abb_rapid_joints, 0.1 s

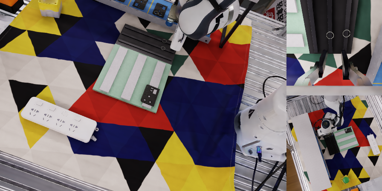R joints -21 11 -10 -154 7 165 6, 345 -226 50, 0 0 -100, 1 -100 0, 28. Camera 399 423 743, -1 -49 -87, -94 -30 18
MoveAbsJ [-21.2,11.2,-10.4,-153.6,6.6,164.5,6.0], vmax, fine, tool0;
g_MoveTo 27.7;

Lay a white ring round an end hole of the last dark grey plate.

MoveAbsJ [-21.8,14.6,-10.0,-148.6,7.4,162.7,5.2], vmax, fine, tool0;
g_MoveTo 26.9;
